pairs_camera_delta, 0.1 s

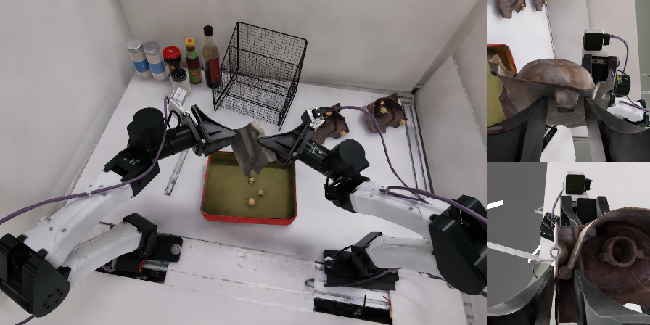R 45 -50 642, -86 -51 2, -14 28 95, 22. L -38 -65 679, 84 -37 38, 27 -31 -91, 39. Camera 826, 2 -50 -86

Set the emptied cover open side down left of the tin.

R: position x=+0 y=+0 z=+1 rotation rx=+0.1 ry=+0.2 rz=+0.0 grip=-22 | L: position x=+0 y=+0 z=+0 rotation rx=+0.1 ry=+0.2 rz=+0.4 grip=-39
